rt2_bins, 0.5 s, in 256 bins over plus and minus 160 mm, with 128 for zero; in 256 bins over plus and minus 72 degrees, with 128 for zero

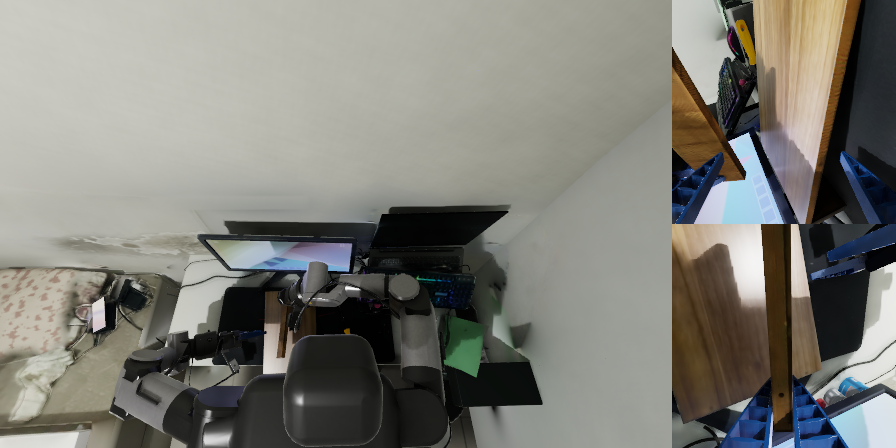R 341 141 163, 2 43 -90, 5 90 43, 13. L 247 253 83, 22 -90 -38, 17 41 -89, 100. Camera 76 -38 1239, 48 -1 -87, -2 -100 0

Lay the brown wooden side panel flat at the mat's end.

0 130 141 126 130 128 130 255 126 128 151 130 133 125 1
